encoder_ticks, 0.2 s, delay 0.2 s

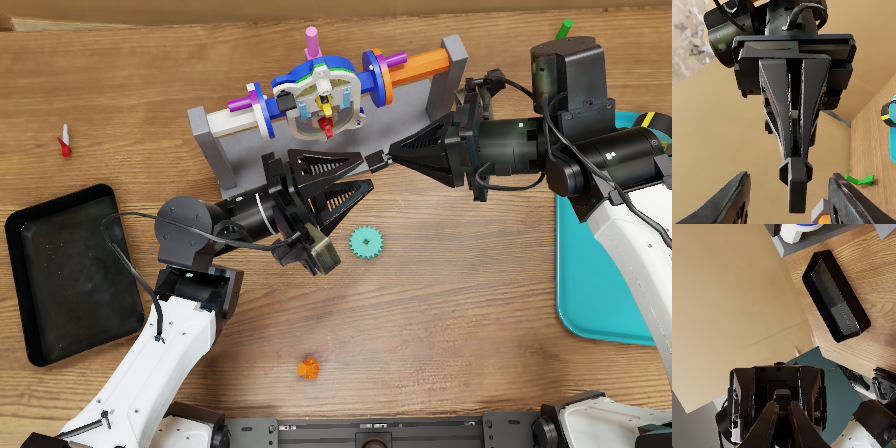R joints 13 83 80 -42 -61 69, 309 -22 340, 14 92 -35, -38 -28 -88, 7. L joints -15 72 34 52 56 50, 283 28 342, 30 -94 16, -38 -27 -88, 39. Camera 30 42 908, 33 2 -94, -2 -100 -2
2198,2998,2959,1568,1357,2831,7,1879,2863,2436,2644,2681,2621,39

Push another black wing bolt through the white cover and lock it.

2198,2998,2959,1568,1357,2831,0,1854,2891,2452,2635,2640,2650,39
